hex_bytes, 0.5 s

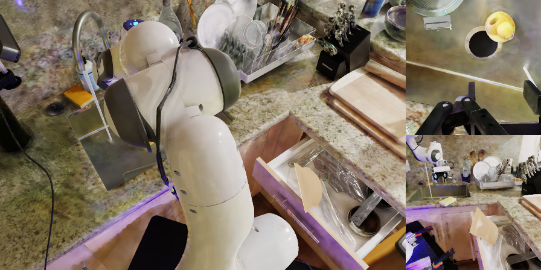R -230 789 781, -15 97 16, -61 4 -79, 61. Camera 1023, 0 79 61, 100 0 0

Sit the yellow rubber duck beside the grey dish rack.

930952AB378D9D46E645C
